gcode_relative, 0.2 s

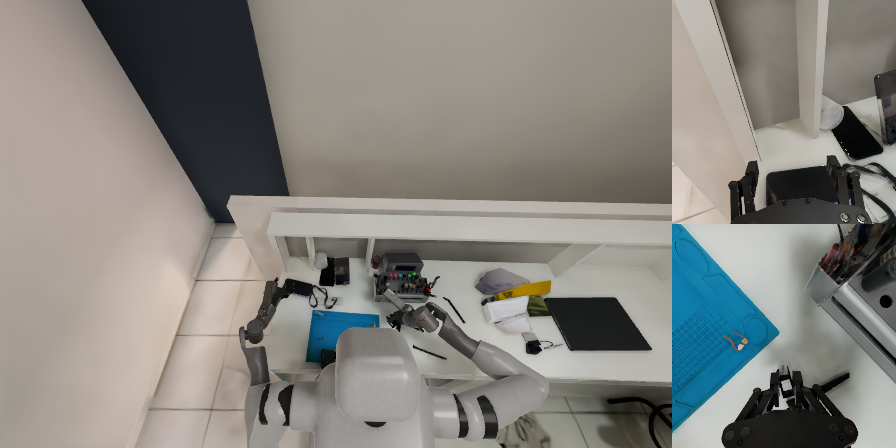R 361 -135 60, 30 34 -89, 75 -66 0, 15. L 465 345 156, 93 -22 -28, -24 -97 -3, 72. Camera -42 74 1228, 62 4 -78, 5 -100 -1

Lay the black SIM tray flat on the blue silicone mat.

T1 G91 G1 X-11.9 Y56.1 Z-4.3 A0.4 B-0.8 C0.7 S0.0
